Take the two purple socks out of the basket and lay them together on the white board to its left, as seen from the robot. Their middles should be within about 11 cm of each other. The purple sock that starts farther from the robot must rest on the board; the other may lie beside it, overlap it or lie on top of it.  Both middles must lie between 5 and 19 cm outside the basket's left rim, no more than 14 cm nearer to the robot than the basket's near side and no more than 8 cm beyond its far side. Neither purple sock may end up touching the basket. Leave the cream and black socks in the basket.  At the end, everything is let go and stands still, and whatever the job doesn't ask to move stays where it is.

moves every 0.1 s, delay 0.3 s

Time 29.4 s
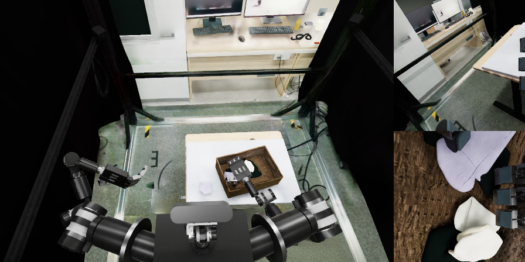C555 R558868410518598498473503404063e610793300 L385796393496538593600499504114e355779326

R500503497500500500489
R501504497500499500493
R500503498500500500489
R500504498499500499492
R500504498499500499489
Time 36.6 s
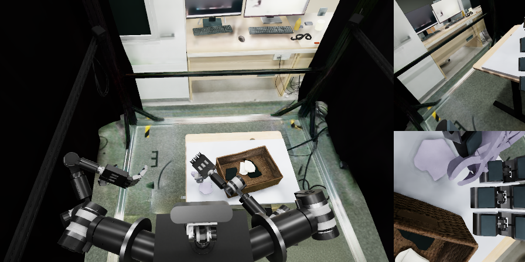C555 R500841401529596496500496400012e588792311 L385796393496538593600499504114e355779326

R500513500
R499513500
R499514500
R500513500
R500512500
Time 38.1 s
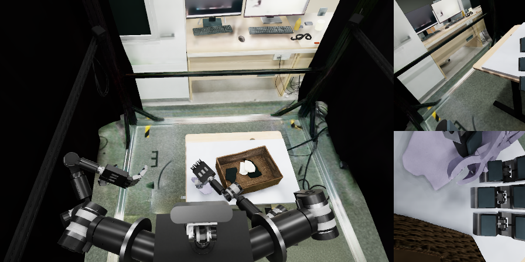C555 R500863400528596495499495400012e582790312 L385796393496538593600499504114e355779326

R503508512
R503506510
R503506510
R503507511
R503506512
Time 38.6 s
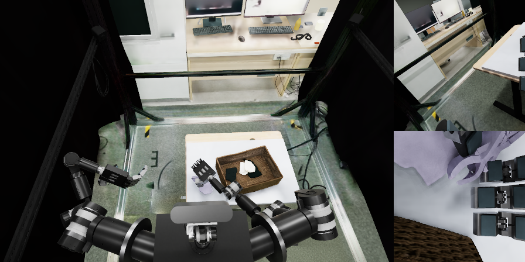C555 R501868405528596495499495400012e580788319 L385796393496538593600499504114e355779326

R503506513
R502503508
R500498503500500500519
R500496501500500500519
R500492501500500500523
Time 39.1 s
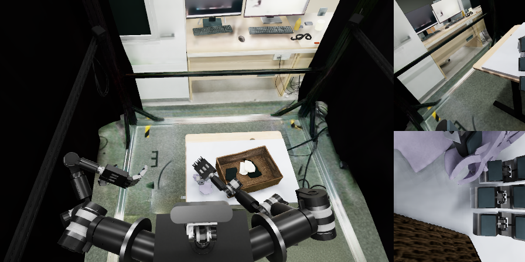C555 R503871410528596495499495400012e579786325 L385796393496538593600499504114e355779326

R500489500500500500516
R501487500500500500521
R501487499500500500515
R501486499
R501487499
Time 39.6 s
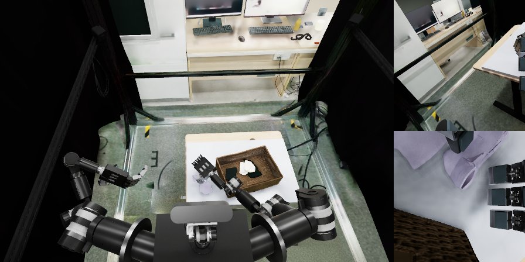C555 R502867411528596496499496400054e580787324 L385796393496538593600499504114e355779326

R501487500
R501486500
R501492500
R500492500500500499516
R500488500500500500516
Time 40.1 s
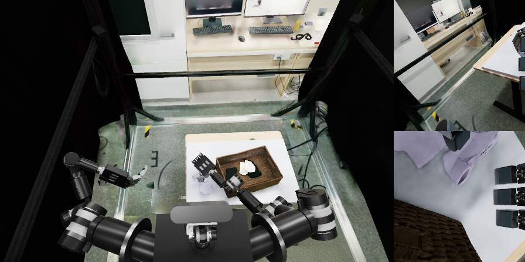C555 R502858411528596496499496400064e585789321 L385796393496538593600499504114e355779326

R500486500500500500505
R501487500
R500486500
R500486500
R500492500
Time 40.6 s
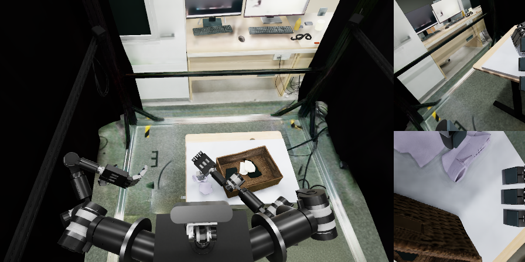C555 R502853411528596496499496400081e587790321 L385796393496538593600499504114e355779326

R500498500
hold
hold
hold
hold
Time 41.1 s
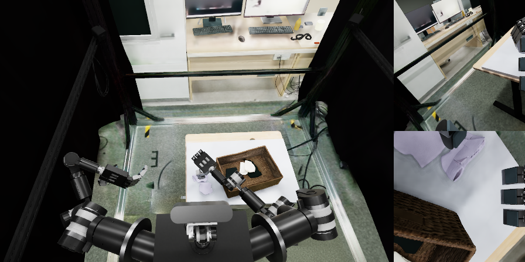C555 R502849411528596496499496400081e589790321 L385796393496538593600499504114e355779326

hold
hold
hold
hold
hold
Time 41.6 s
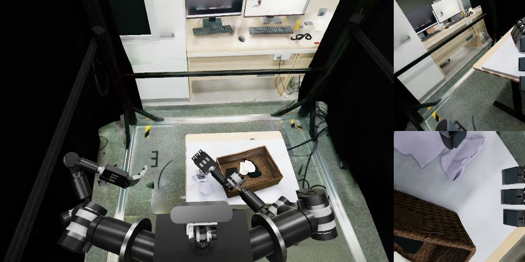C555 R502849411528596496499496400081e589790321 L385796393496538593600499504114e355779326

hold
hold
hold
hold
hold
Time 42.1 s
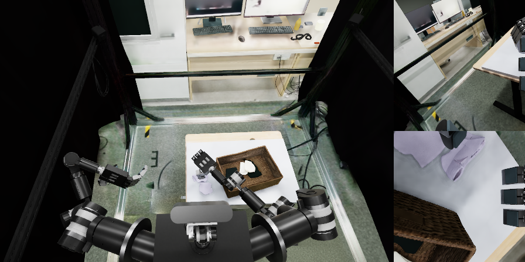C555 R502849411528596496499496400081e589790321 L385796393496538593600499504114e355779326

done
